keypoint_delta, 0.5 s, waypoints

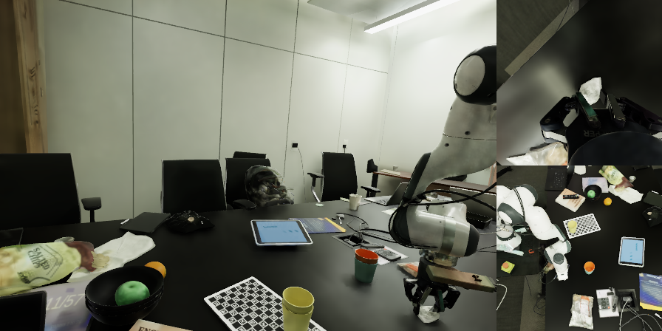R 566 501 660, -1 100 0, -97 -1 22, 48. Camera 511, 1 13 99, 100 -6 0

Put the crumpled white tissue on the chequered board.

R439434504462500508540500489
